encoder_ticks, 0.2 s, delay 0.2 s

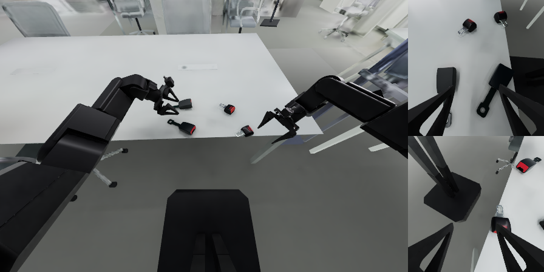R joints -53 50 60 -85 2 88 -25, 459 -230 92, -33 63 -70, 88 47 0, 79. L joints 44 -29 -31 61 54 -74 -58, 609 159 95, 8 -70 -71, -99 -11 0, 80. Torso joints 100. Base. Camera 218 27 492, 50 0 -87, 0 -100 0
1450,2621,2726,1083,2075,3046,1766,79,2549,1720,1697,2741,2657,1204,1388,80,100,0,0,2048

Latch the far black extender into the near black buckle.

1450,2621,2726,1083,2075,3046,1766,80,2549,1720,1698,2741,2657,1204,1388,81,100,20,1,2048
